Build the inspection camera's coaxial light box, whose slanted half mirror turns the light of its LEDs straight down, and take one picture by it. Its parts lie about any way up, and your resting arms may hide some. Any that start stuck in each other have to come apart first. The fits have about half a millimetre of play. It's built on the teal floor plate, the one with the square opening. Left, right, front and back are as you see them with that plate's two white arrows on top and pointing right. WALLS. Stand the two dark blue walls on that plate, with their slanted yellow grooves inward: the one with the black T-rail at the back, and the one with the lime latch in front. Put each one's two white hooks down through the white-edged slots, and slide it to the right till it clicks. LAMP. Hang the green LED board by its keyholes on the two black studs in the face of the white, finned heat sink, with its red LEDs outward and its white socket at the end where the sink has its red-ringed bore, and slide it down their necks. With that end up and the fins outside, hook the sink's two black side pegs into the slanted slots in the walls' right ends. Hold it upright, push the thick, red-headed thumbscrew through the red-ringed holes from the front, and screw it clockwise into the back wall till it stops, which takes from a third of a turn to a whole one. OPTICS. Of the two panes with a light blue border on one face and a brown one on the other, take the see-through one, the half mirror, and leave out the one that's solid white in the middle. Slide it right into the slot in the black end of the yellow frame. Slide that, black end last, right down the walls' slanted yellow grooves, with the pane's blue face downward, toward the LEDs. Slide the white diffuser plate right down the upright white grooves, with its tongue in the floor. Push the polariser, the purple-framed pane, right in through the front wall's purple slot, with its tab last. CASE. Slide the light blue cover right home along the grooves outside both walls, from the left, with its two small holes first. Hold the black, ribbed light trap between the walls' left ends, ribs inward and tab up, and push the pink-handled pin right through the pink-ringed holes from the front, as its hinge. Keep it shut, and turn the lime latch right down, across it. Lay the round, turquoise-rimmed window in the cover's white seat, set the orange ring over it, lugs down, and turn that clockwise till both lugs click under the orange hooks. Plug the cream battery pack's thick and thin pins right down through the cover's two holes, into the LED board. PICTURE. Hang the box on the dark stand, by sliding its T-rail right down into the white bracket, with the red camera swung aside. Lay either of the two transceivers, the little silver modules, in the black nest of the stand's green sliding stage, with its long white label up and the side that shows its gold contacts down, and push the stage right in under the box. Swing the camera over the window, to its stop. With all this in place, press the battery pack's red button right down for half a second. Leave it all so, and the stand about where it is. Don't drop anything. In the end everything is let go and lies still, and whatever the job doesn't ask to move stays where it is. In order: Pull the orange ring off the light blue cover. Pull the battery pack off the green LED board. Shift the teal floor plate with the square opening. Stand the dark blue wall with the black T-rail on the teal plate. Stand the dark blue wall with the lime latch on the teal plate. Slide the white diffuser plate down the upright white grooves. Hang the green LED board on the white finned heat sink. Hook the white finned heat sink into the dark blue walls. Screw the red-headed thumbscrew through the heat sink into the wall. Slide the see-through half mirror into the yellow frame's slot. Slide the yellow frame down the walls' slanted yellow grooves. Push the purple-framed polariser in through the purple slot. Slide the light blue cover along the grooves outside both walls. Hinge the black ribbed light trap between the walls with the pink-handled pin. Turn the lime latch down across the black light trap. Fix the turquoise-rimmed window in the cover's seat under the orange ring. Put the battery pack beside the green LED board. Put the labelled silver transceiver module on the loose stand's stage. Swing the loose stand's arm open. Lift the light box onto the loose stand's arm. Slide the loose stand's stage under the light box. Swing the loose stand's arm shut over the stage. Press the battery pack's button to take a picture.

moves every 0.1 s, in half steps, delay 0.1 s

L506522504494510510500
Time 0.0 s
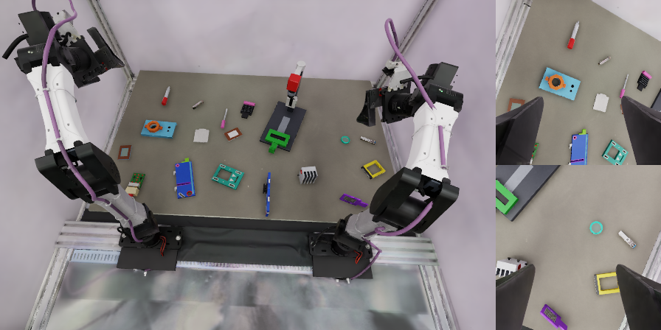C561 R598654381474568568595505531089 L400635405504559581589461524088

L512544509487520521500
L519564511481530529500
L525578513476536533500
L522582509476538533500
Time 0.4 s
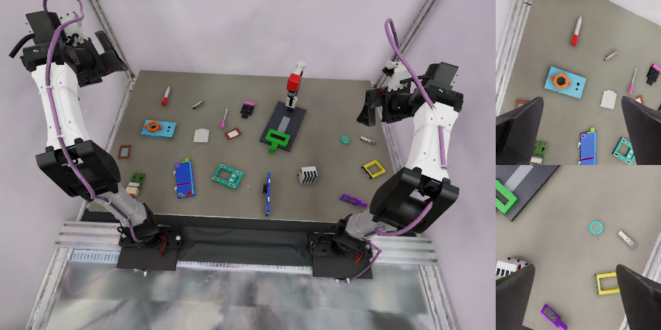C561 R598654381474568568595505531089 L402641407507564576594471516088

L518578505478538535500
L518572501478540535500
L520568501480542535500
L522568501480544535500
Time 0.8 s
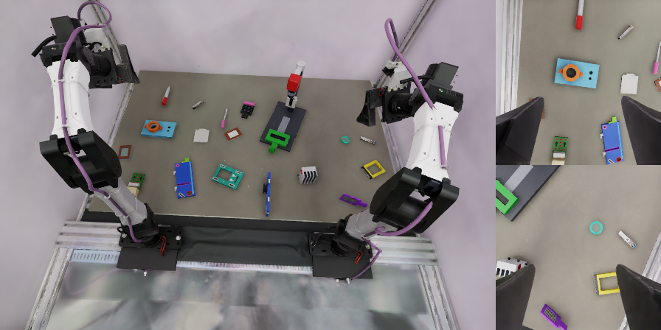C561 R598654381474568568595505531089 L405651408509573567599487500088

L520566499480544535500
L520566495480544533500
L520566495480546533500
L520566493479546531500
